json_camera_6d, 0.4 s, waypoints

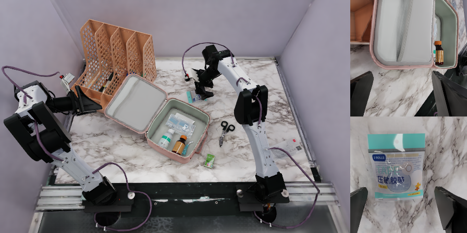R 128 -133 1003, -48 43 77, -16 -90 40, 88. L -330 -37 814, 77 -21 60, 58 -14 -80, 79. Camera 854, 0 -49 -87
{"right": {"position": [0.128, -0.133, 1.003], "rotation": [-0.861, -0.067, -0.503, -0.164, -0.901, 0.401], "gripper": 0.088}, "left": {"position": [-0.330, -0.037, 0.814], "rotation": [-0.252, -0.968, -0.010, 0.580, -0.143, -0.802], "gripper": 0.079}}

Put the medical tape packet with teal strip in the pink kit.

{"right": {"position": [0.130, -0.106, 1.039], "rotation": [-0.878, -0.099, -0.468, -0.157, -0.864, 0.479], "gripper": 0.088}, "left": {"position": [-0.330, -0.037, 0.813], "rotation": [-0.253, -0.967, -0.010, 0.579, -0.143, -0.803], "gripper": 0.078}}
